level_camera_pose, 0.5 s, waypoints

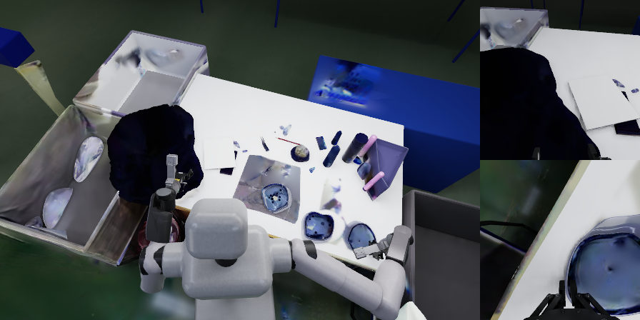R 626 1312 240, 0 100 0, -20 0 98, 6. L -284 1161 601, 7 60 80, 100 0 -9, 70. Camera 1335, 0 87 50, 100 0 0
R657828310500600500480500598006 L429790400507560580600500491070

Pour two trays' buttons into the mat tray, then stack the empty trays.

R647820317501600500457500590014
